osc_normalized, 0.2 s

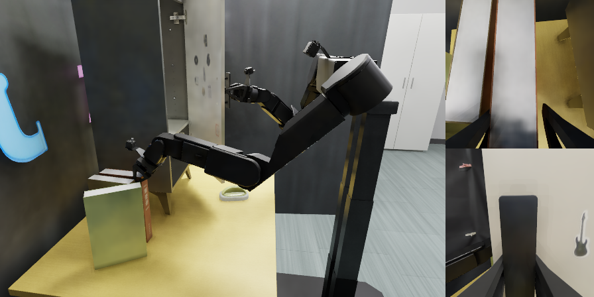R 389 -149 524, 81 55 18, 56 -83 -1, 30. L 663 120 250, 58 -1 -82, -8 -100 -5, 51. Camera 242 985 698, 13 -93 -34, -99 -14 0

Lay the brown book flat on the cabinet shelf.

[-0.131, -0.136, -0.001, 0.005, -0.001, 0.105, 0.55, 0.042, 0.012, -0.002, 0.000, 0.000, 0.000, -0.02]
